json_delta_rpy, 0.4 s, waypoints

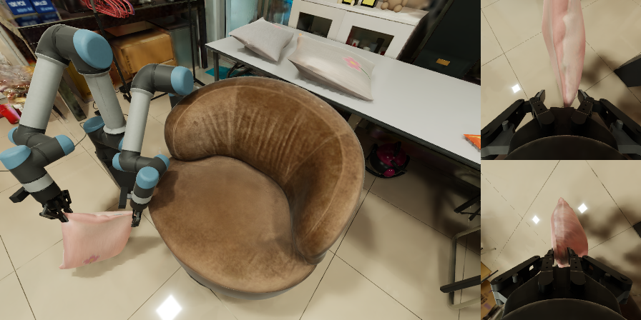R 323 -560 426, 31 -8 -95, -70 66 -28, 26. L 455 -379 323, -20 -39 -90, -83 55 -5, 72. Camera 1063 -428 1229, -40 53 -74, 75 66 6

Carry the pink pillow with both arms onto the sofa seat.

{"right": {"position": {"x": 0.1, "y": -0.2, "z": 0.2}, "rotation": {"roll": 0.1, "pitch": 0.1, "yaw": 0.0}, "grip": 0.00}, "left": {"position": {"x": -2.8, "y": -5.5, "z": -11.9}, "grip": 0.38}}
